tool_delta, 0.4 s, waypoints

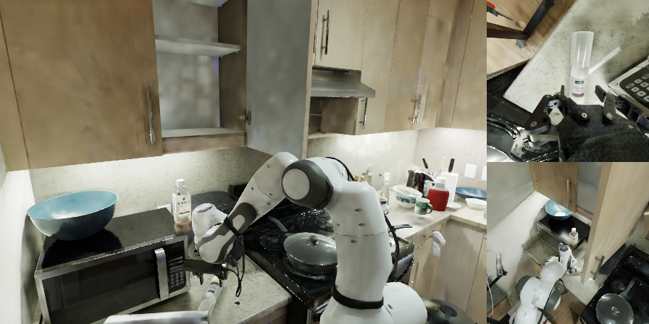R -124 690 881, 5 99 15, -98 2 20, 75. Camera 780, 0 22 98, 100 0 0

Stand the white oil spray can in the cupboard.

R505506557498502500501
